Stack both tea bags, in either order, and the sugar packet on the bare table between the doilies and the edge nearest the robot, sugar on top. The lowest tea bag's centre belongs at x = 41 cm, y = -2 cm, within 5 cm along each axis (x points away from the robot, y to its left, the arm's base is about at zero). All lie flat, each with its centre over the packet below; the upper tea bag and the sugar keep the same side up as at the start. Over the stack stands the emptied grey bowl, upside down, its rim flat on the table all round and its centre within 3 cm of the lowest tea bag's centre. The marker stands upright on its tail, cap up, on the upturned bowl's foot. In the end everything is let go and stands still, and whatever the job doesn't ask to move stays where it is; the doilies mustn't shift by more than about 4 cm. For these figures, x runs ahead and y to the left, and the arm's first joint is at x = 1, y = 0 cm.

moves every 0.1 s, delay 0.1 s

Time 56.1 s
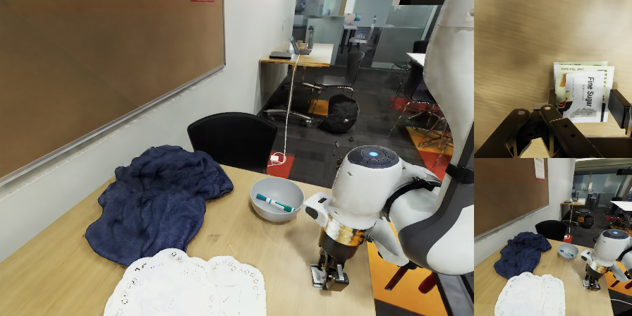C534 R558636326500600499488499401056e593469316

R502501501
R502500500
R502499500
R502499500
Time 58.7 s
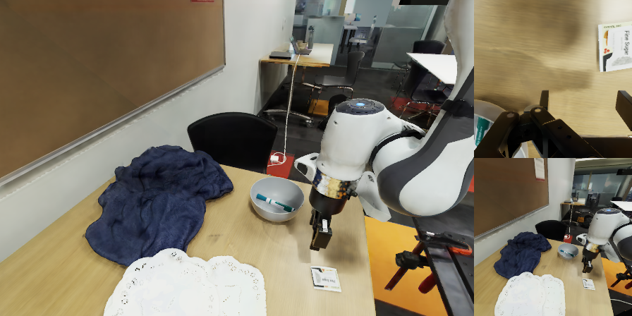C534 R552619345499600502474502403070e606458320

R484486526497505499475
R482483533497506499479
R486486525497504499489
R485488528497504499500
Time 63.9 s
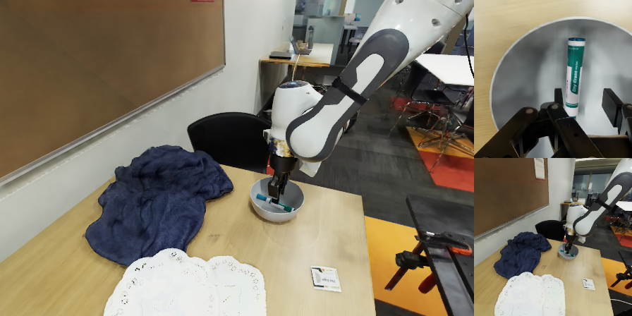C534 R536625382501600498450499413045e601475336

R494522508502503501500
R494520508502503501500
R494519508503503501500
R495518508503503501500
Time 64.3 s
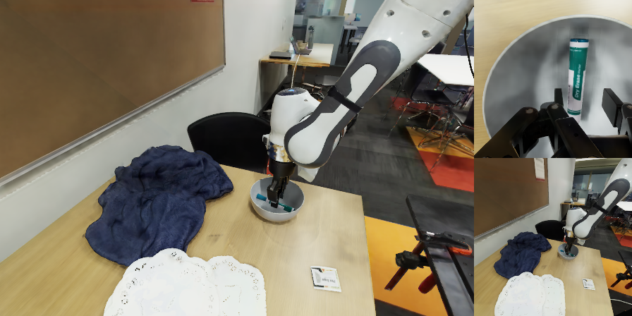C534 R536629382501600497450498414045e599478338

R495516508503502501500
R495514507503502501500
R495512507503502501500
R495510507503502501500
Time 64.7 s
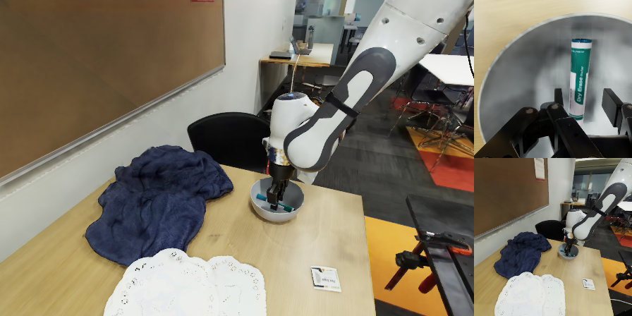C534 R536632382501600497449498414045e599480338

R495509507503502501500
R495509507503502501500
R495509507503502501460
R496508505502502501460
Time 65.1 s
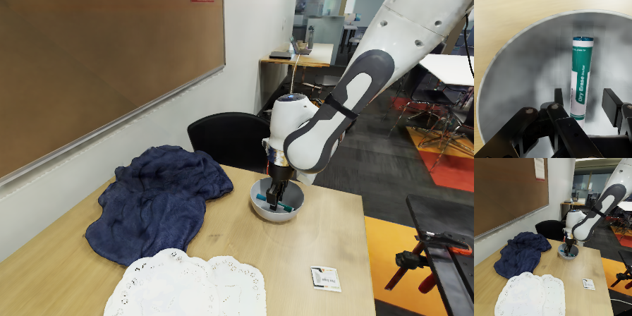C534 R536632383500600498449499414041e598481338

R497506503501501500460
R498502502501501500469
R499500502500500500479
R500499501500500500483
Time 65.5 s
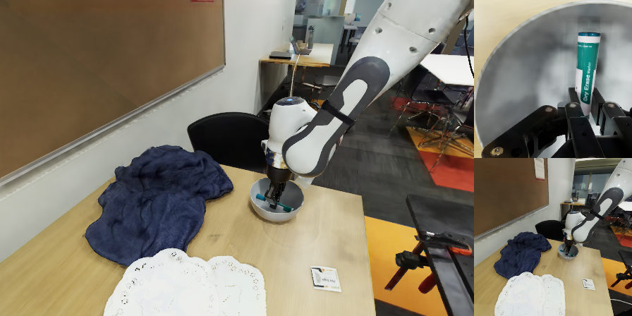C534 R535634384500600500448500415017e597482338

R501499500500500500483
R501499500500500500483
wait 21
R501481499
R501464499
R499442495
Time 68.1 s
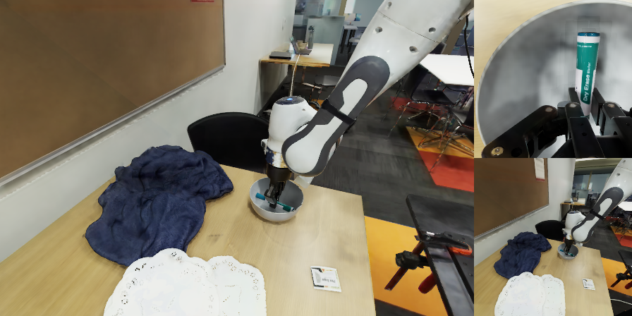C534 R534632385499600501448500415017e598480337

R499427489499498499490
R494439474498493498490
R489457460498489498490
R486476451498485498490
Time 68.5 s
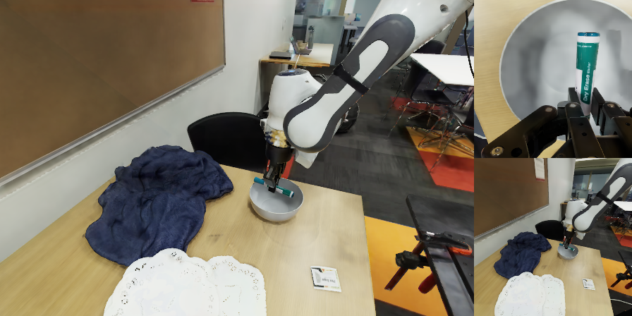C534 R531613382498600501450500413017e602470332

R490491460498487498490
R489498462498486498490
R487499463499485498490
R483499460499483498490
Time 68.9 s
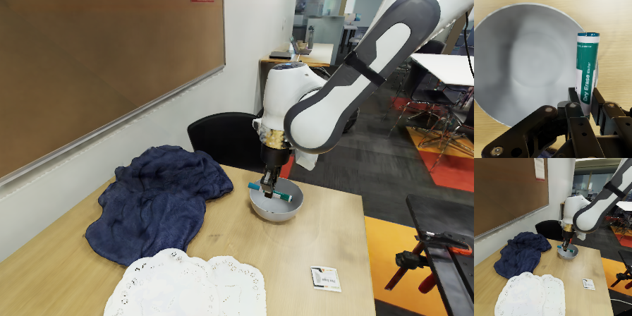C534 R526611370499600500461500408017e602466328

R485498467500486499490
R484500465500486499490
R483503464500485499490
R480506460500483499490
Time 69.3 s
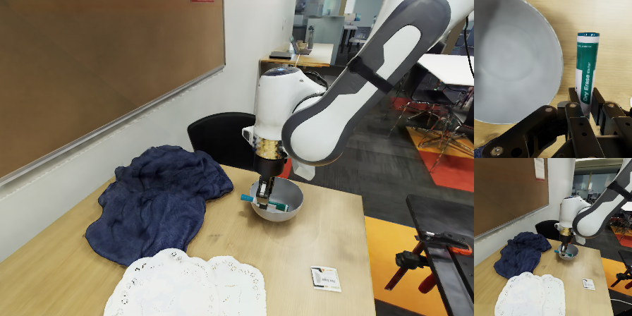C534 R521612359499600500472500404017e600466325

R484506469500486499490
R488520479500488499490
R492534488499490499490
R493546493499491500490
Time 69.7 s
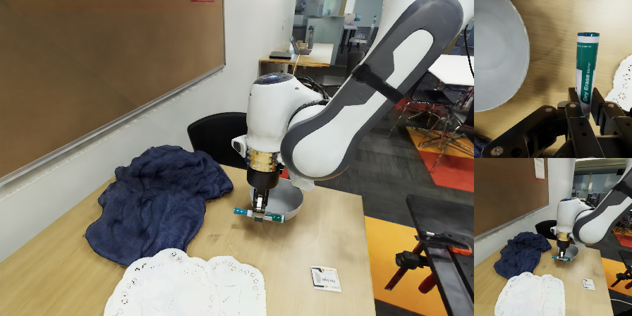C534 R518614351500600500483500402017e597468323

R491543497499492500490
R489541500500494500490
R488536502500495501490
R488532504501496501490
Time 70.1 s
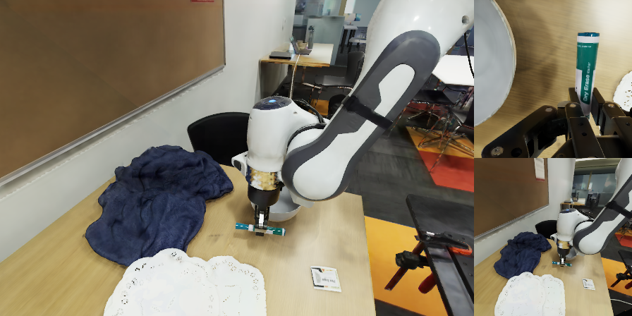C534 R519625349501600499486499401017e593474325

R489529504501496500490
R490525505501497500490
R490519505501497500490
R490517505501497500490
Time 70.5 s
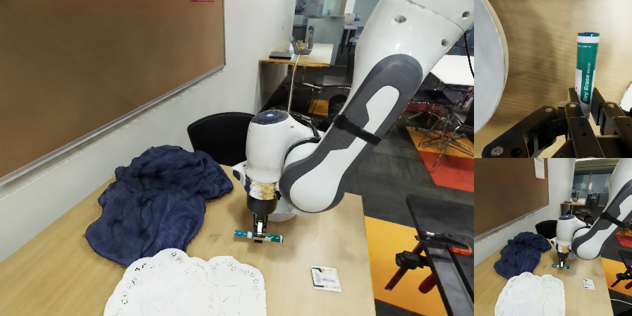C534 R519631349501600499487499401017e591478326

R491516505501497500490
R492516504501497500490
R492517504502497500490
R492517504502497500490
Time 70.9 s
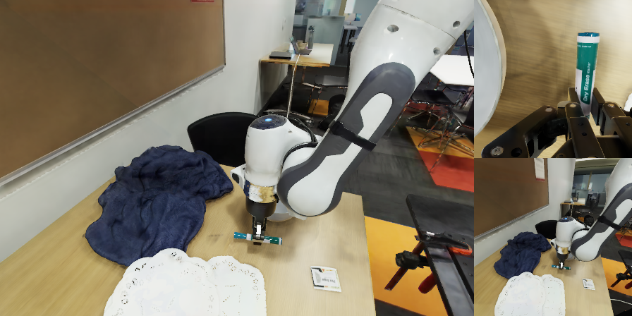C534 R518633349501600498487499401017e590480326

R492515503501497500490
R492514503501497501490
R492511504501497501490
R493510504501497500490
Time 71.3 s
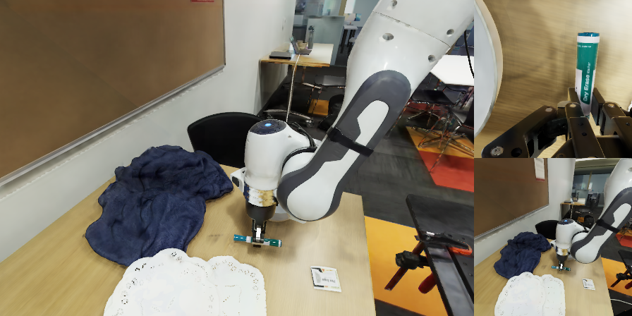C534 R518635349500600499487499401017e589481326

R493508504501497500490
R493508504501497500490
R493508504501497500490
R493508504501497500490
R494507503
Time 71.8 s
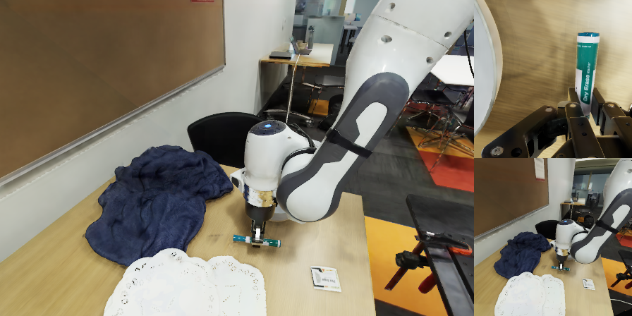C534 R517636349500600499488499401017e589482326

R496506502
R498503501
hold
hold
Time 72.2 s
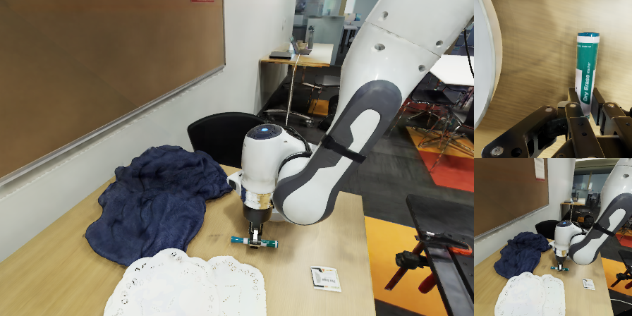C534 R516638350500600500490500401017e588484326

R501498500
R501498499
R502498499
R502498499
R502498499
R502498499
R502498499
R502498499
R502498499
R502498499
R502498499
R502498499
R502498499
R502498499
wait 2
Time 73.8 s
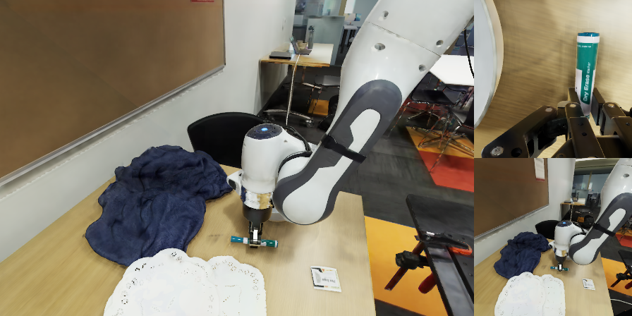C534 R516637350500600500490500401017e588484326

hold
R500500500500500500525
R500499500500500500525
R500484500500500500525
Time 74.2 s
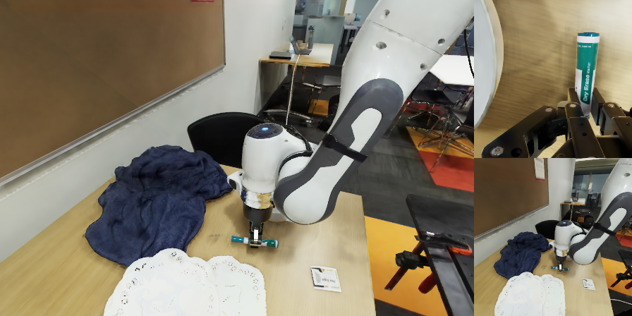C534 R516637350500600500490500401026e588483326

R500469500500500500516
R502448502501501500506
R505432504501502499500
R513423509504506499500
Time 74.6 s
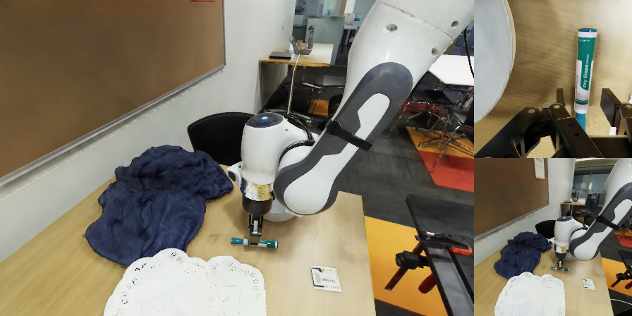C534 R516626352501600502490502401042e592476324

R520421513507510498500
R529445520509513498500
R533470523510513498500
R530491520509511498500
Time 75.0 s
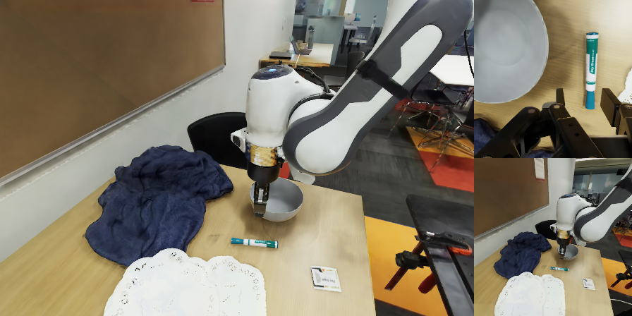C534 R522606358503600509481510402042e599464319

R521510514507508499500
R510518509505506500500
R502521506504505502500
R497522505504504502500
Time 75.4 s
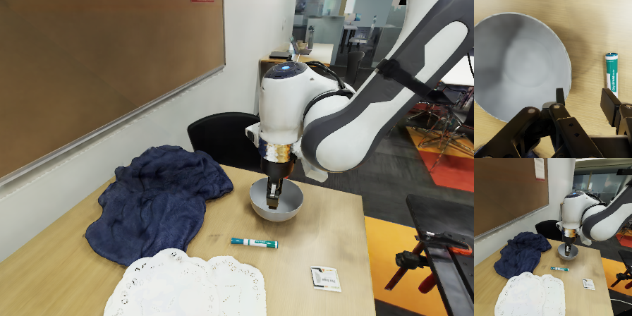C534 R529608361507599514475516405042e600462316

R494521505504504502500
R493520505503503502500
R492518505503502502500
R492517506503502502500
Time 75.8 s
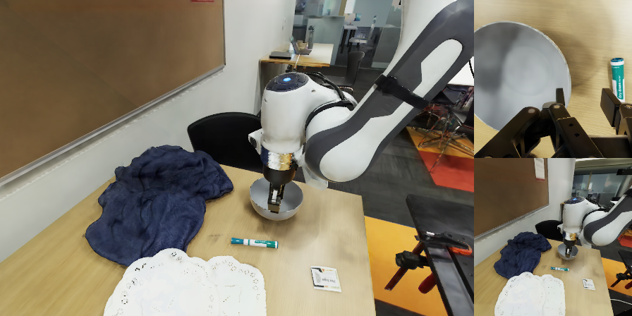C534 R531612362508598516472518406042e598463316

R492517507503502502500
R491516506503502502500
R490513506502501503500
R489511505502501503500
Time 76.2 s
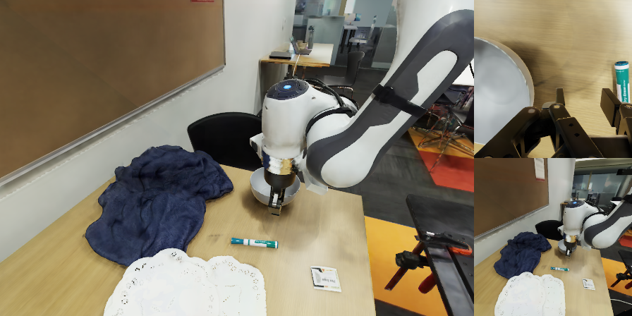C534 R532614362509598517471519406042e597464316

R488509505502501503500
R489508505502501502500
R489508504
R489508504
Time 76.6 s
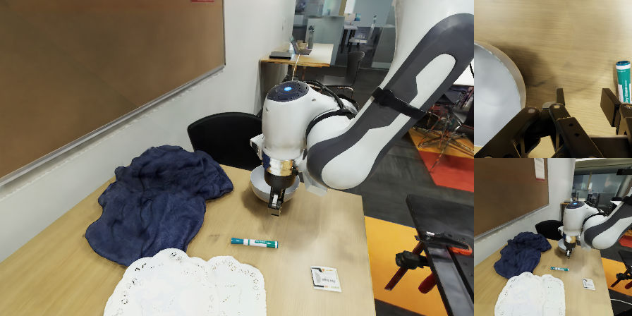C534 R531615363508598518470520407042e596465316

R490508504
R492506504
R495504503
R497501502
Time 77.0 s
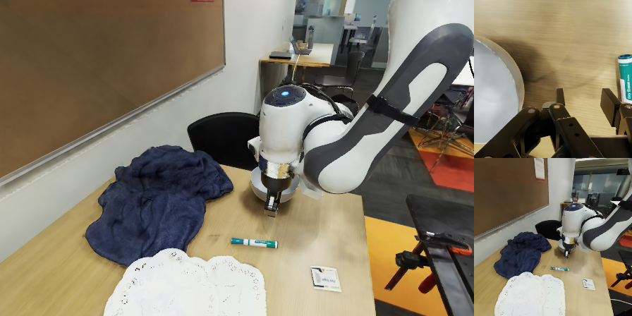C534 R529617363507598519470520407042e595467316

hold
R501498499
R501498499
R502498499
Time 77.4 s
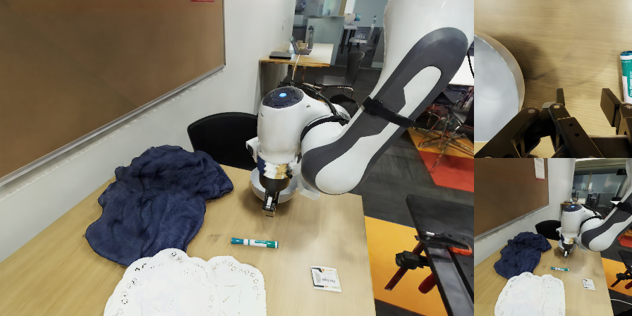C534 R528617364507598519470520407042e594467316

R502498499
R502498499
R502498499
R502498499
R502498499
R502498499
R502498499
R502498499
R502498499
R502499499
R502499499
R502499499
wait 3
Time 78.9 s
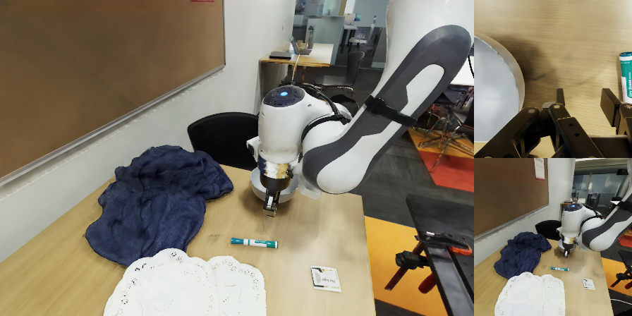C534 R529616364507598519470520407042e595467316

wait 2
R500501511
R501501522
R501501533
R499501538
R497502537
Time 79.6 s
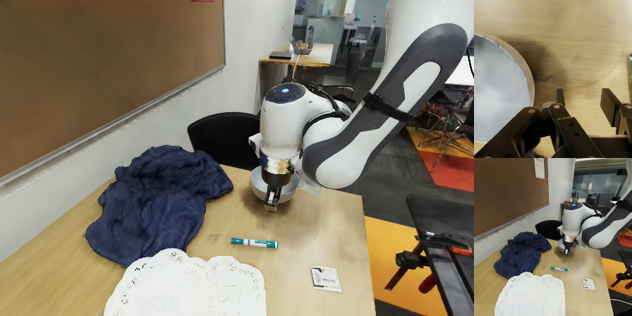C534 R531615370507598520468521408042e595467318

R495505529
R493508523
R492510518
R492510515
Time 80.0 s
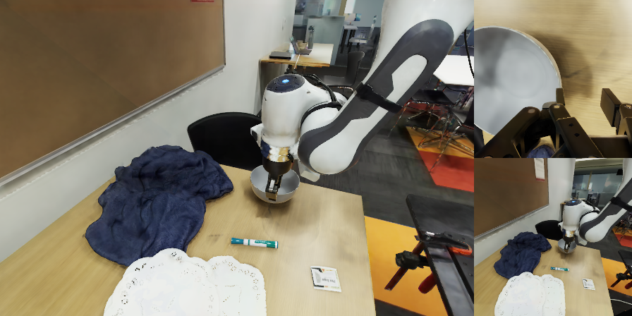C534 R531614378507598521468522408042e596468321

R492510514
R492510513
R492510512
R492509512497498501500
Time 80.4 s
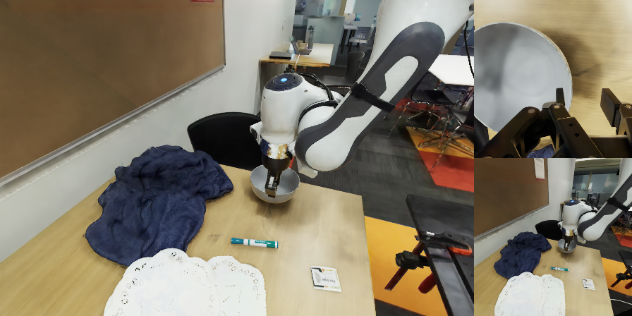C534 R532614381507597521469522408042e596469322

R492509510497498501500
R492509507497499501500
R492509504
R491510501
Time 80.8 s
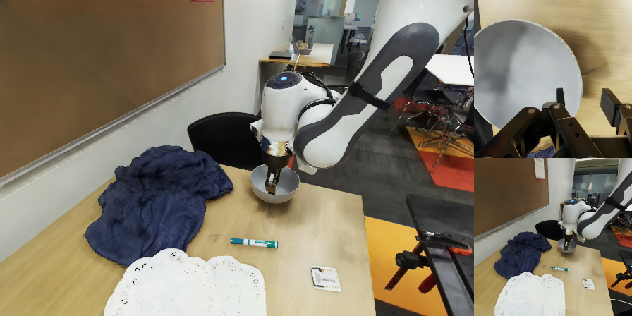C534 R532614384507597521469522408042e596469323

R491510500497499501500
R491510500
R491509500
R492508501
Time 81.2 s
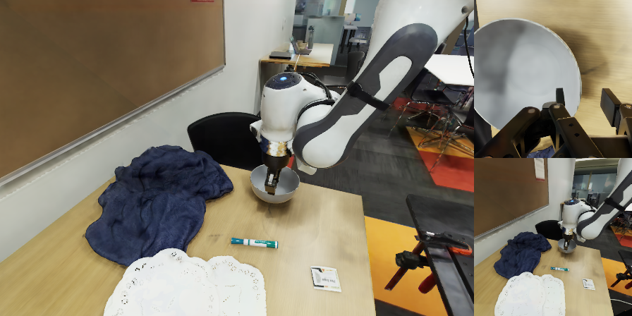C534 R531615383506598520469521407042e596470324

R495506502
R497503502
hold
hold
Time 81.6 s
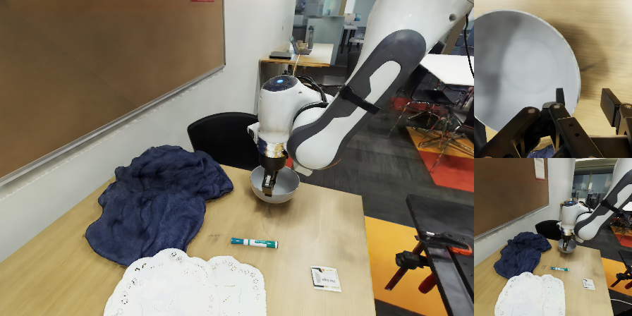C534 R529617384506598519470519407042e595472325

R501498499
R501498498
R502499498
R502499499
R502499499
R502499499
R502499499
R502499499
R502499499
R502498499
R502498499
R501498499
R501498499
R501498499
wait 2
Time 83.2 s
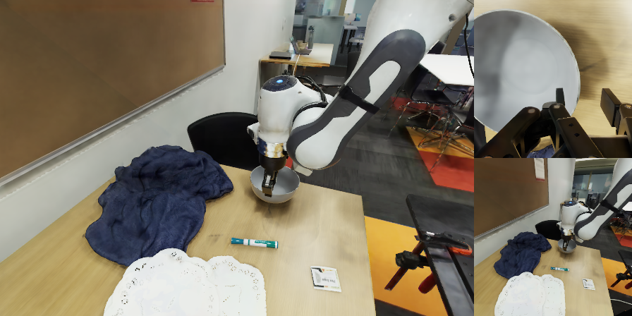C534 R530617384506598518470519407042e595472325

hold
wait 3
R500511503
R501519505
R502525507
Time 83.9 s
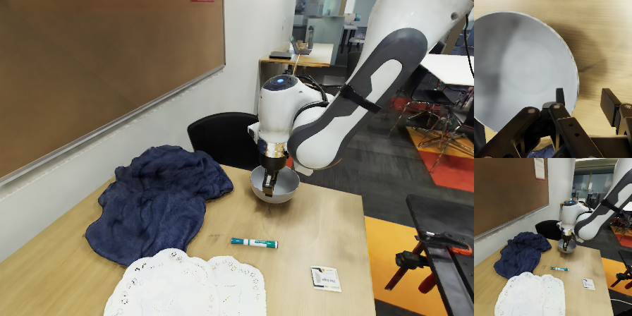C534 R530617383507598518470519407042e595472325

R500528508
R497528510
R495525510
R493521511
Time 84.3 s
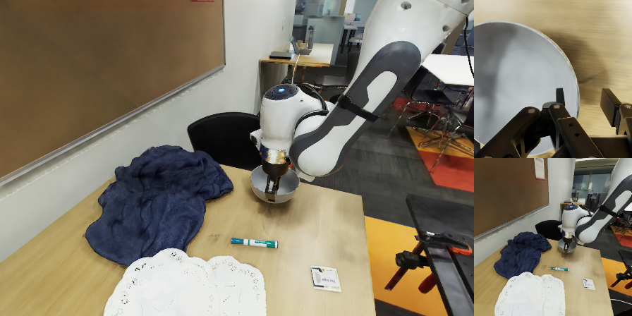C534 R533623383508598518470519407042e594474326

R491516511
R491515511
R491516510
R492516510
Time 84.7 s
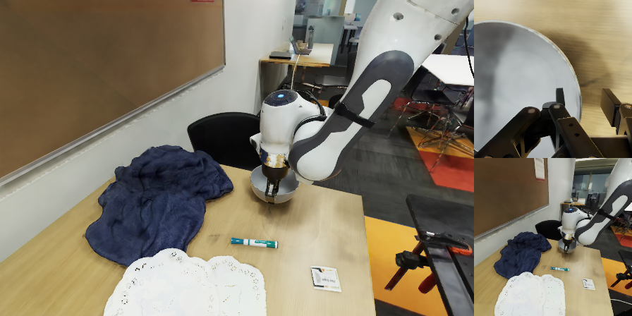C534 R533625384508598518470519407042e593476327

R493515510
R493514510
R492512509
R492511509
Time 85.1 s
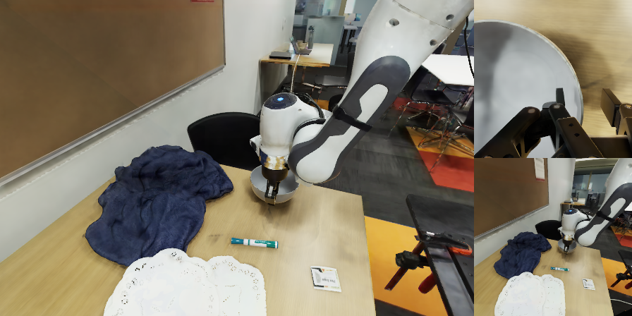C534 R533627384508598518470519407042e592478327

R492510509501500502460
R492510508501500502460
R492509508501500502462
R493509508501500501472
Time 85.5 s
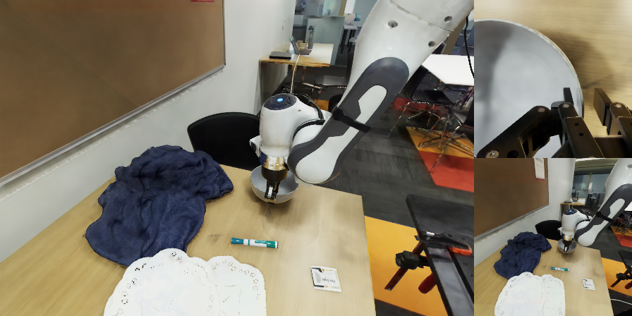C534 R532627384507598518470519407017e592478328

R494508507501500501482
R496507506501500501493
R498505503
R500505501
